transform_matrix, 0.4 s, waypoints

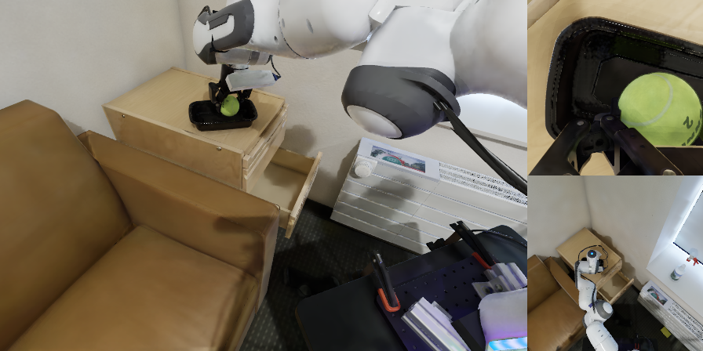R 793 268 61, 19 11 -97, -19 98 8, 65. Camera 59 438 504, 65 -28 -71, -34 -94 6
matrix: -0.963 -0.187 0.194 0.793 -0.168 0.979 0.112 0.268 -0.211 0.075 -0.975 0.061; gripper: 0.065

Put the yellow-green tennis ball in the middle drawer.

matrix: -0.966 -0.188 0.177 0.788 -0.171 0.979 0.108 0.266 -0.194 0.074 -0.978 0.116; gripper: 0.025
